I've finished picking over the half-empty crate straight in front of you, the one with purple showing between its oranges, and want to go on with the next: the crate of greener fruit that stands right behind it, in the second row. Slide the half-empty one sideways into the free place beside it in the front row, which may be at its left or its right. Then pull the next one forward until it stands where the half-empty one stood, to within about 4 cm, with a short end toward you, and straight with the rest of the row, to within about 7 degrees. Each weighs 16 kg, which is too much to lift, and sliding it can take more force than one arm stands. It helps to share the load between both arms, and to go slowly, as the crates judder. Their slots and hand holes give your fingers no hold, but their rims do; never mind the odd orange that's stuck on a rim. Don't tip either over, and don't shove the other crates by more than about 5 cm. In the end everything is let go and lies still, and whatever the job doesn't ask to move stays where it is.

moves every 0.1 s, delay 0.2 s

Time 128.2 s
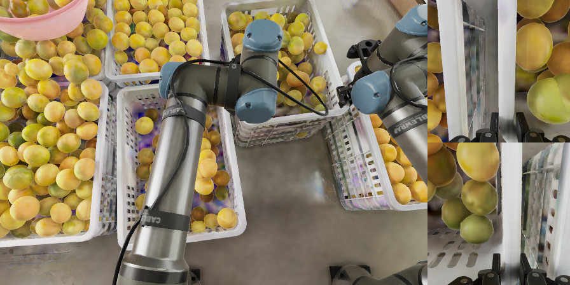C573 R607674336501600492599500514021 L525673325501600491599500514021

R500499497499500500500 L500499496499500500500
R501499495497499499500 L501498493
R501499492 L501497490
R501499493 L502497491
R501500491 L502498489
R501499488 L502498485
R502499485 L503498483
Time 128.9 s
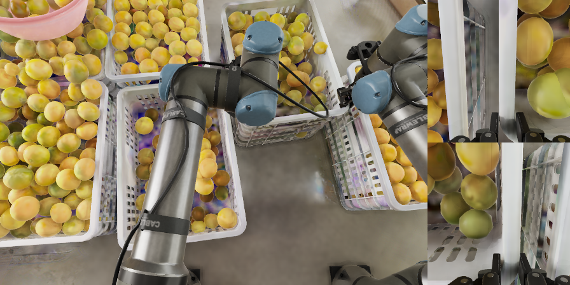C573 R607673335502600490599500515021 L525672323501600491599500515021

R502499485 L503498483
R502498480 L504498481
R500500500500500500500 L500500500500500500500
R500500500 L500500500
R498503514 L499502512
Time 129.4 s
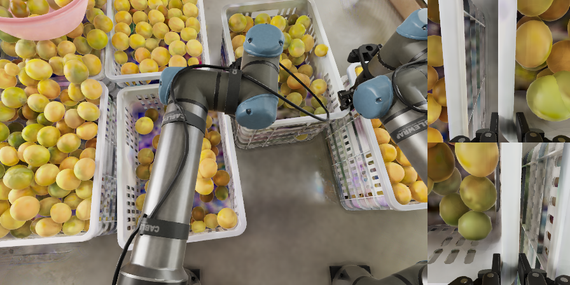C573 R608673330502599490599499515021 L526672319501600491599500515021

R499501506 L499501507
R499501505
hold
hold
R500499495499501500500 L500499494499500500500
